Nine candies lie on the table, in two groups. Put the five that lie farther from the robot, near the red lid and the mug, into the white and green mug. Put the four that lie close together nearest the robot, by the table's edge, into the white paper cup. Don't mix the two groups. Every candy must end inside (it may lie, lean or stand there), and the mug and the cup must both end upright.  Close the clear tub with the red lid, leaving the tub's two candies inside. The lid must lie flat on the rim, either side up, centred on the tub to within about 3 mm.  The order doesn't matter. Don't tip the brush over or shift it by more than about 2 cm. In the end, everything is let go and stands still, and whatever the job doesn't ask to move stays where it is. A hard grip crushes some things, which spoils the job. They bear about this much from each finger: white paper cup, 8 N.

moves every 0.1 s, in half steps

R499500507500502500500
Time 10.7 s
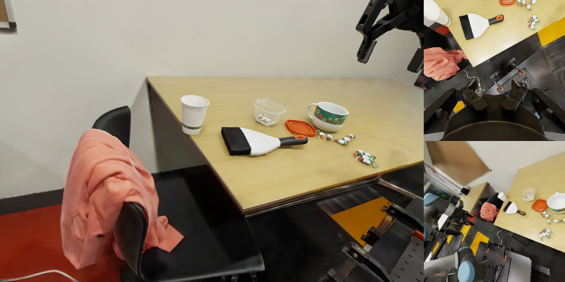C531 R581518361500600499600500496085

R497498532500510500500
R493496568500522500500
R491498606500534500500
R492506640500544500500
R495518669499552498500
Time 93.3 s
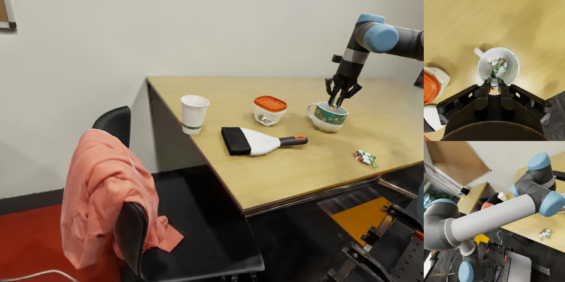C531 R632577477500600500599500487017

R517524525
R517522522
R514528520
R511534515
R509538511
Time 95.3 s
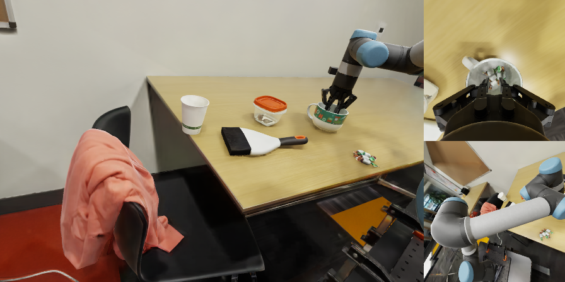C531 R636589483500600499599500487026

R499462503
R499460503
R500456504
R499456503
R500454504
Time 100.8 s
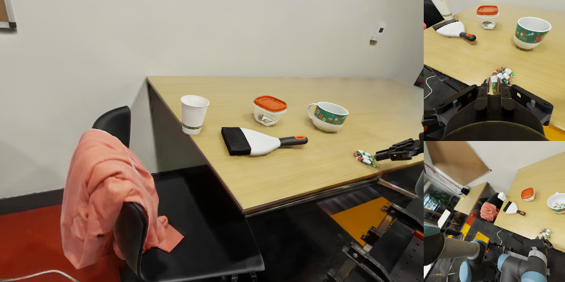C531 R652594420447571545564500576021

R498528501
R500532500
R500534500
R500524500
R500518500
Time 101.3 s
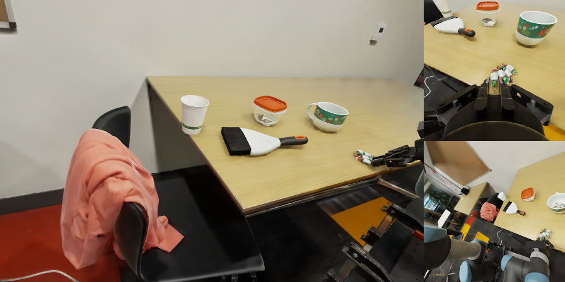C531 R652600420446570546564500577021

R500510500
R500506500
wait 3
R500500500
R500500500500500500492
R500500500500500500492
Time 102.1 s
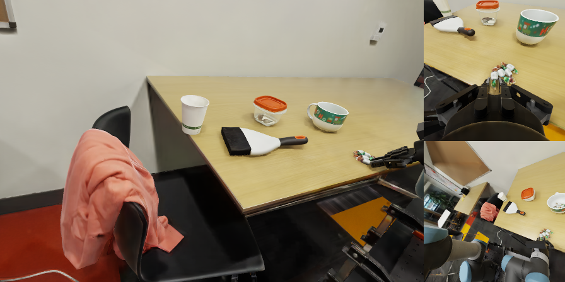C531 R652601420446570546564500577016

R500498500500500500490
hold
R500498500500500500493
hold
R501500502499500498491
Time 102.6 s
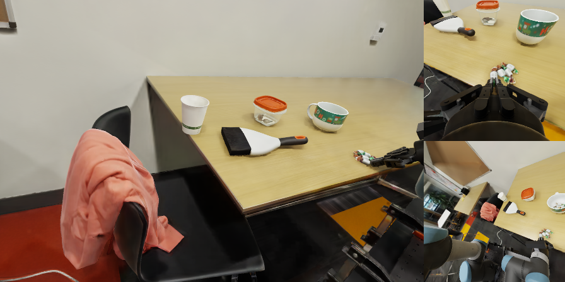C531 R652601420446570545564500577005

R500500500500500500494
R500498500500498500495
hold
R500492500
R500488500
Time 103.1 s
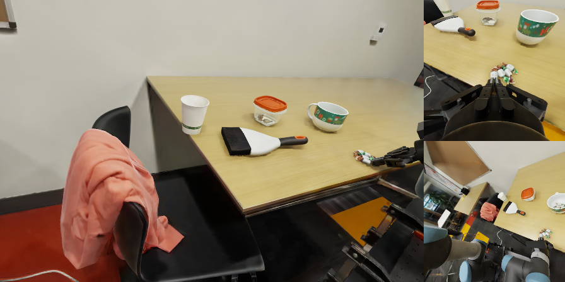C531 R652600420445571545564500577004

R500476500498500497496
R500470500
R499466498494500494496
R497468499495500496496
R499468498486500483496
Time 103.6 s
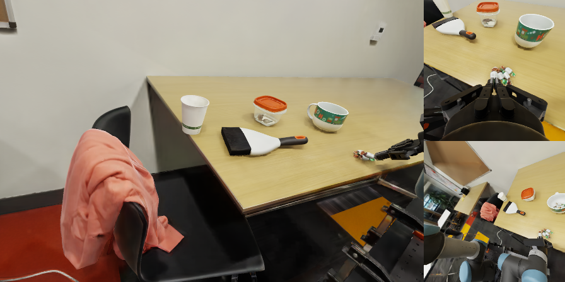C531 R653594420448574543564500577004

R500468500478500473496
R501468497471500466496
R501468497471500466496
R501468497471498466496
R502468499471498466496
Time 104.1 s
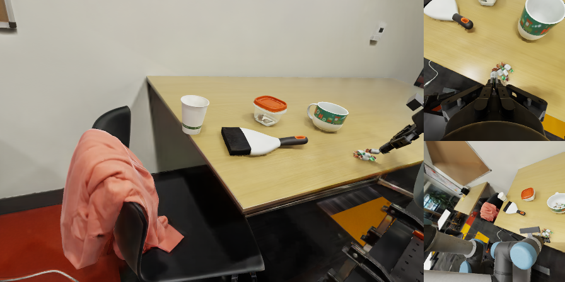C531 R653588419468591527564500577004

R502468499471498466496
R502468499471500466496
R502466499471500466496
R501466497471500466496
R501476497483500478496
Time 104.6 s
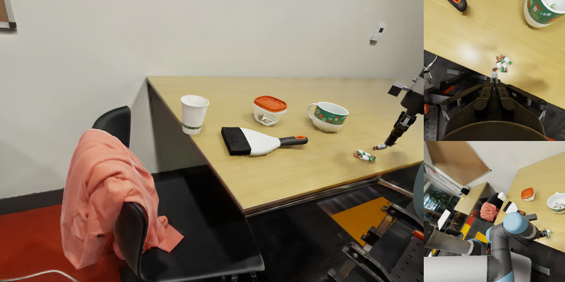C531 R654580419497600502564500577004

R499490498492500491496
hold
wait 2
R491498508
R468492532
R430482567
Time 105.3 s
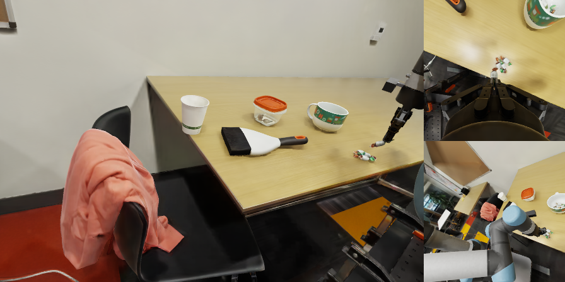C531 R651578422499600501564500577004

R385476598
R340470614
R293466621
R246464612
R208464590497498499496
